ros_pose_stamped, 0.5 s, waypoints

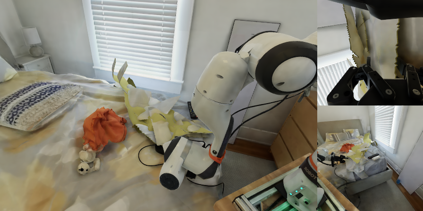R 433 256 50, 67 -62 -41, -17 40 -90, 60. Camera -68 646 712, 75 -35 -56, -40 -91 4
pose: {position: {x: 0.4326, y: 0.2563, z: 0.0504}, orientation: {x: -0.266, y: 0.796, z: -0.477, w: 0.262}}
gripper: {position: 0.0596}

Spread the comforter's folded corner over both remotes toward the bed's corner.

pose: {position: {x: 0.4409, y: 0.2459, z: 0.0760}, orientation: {x: -0.267, y: 0.751, z: -0.533, w: 0.284}}
gripper: {position: 0.0053}
